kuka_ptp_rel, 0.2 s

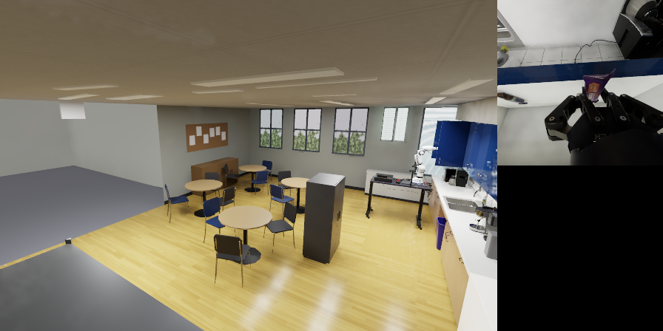R joints 13 -24 -2 -110 -10 127 14, 562 83 707, 67 1 -74, 2 100 3, 37. Camera -350 -6208 1535, -54 82 -21, 83 55 0

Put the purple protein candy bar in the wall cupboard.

PTP_REL {A1 -0.26, A2 4.10, A3 -0.21, A4 3.70, A5 0.11, A6 0.50, A7 -0.39}
GRIP(0.3)
